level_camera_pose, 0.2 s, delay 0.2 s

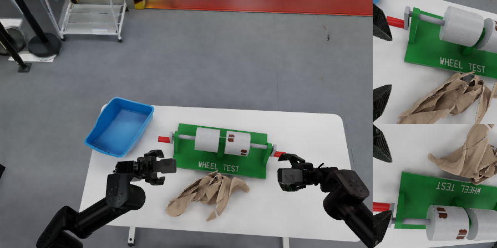R 336 1171 377, -34 87 35, 1 -37 93, 78. L -115 1166 395, 33 89 31, 5 31 -95, 72. Camera 1354, -2 89 45, 100 2 0
R584793344466587535501463593078 L471792349533589531505531405072

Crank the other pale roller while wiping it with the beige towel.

R601795346465583544506456589078 L481792342535590524510522403072
